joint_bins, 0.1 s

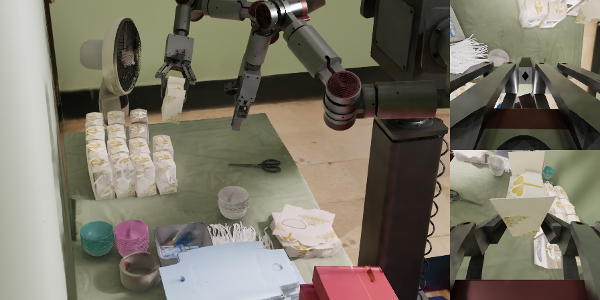R joints 156 -80 -11 -45 -11 103 -124, 589 -280 171, 25 73 -64, 96 -11 25, 51. L joints 2 89 -35 -58 -70 95 -58, 480 78 249, 12 -31 -94, -20 -94 29, 0. Camera 883 1752 1149, -19 -85 -49, -98 22 0

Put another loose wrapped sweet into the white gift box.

127 128 128 128 129 128 128 150 127 129 129 131 127 128 133 40
